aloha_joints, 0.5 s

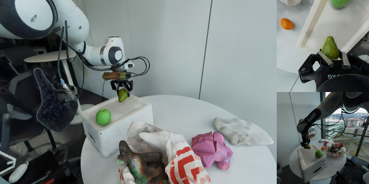R joints 13 34 10 -94 -8 129 -2, 647 252 214, 2 0 -100, -47 88 -1, 67. Camera 196 -383 596, 61 67 -43, 71 -70 -8
[0.230, 0.589, 0.169, -1.640, -0.142, 2.257, -0.028, 0.76]

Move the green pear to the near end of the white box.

[0.230, 0.580, 0.177, -1.606, -0.123, 2.187, -0.037, 0.30]
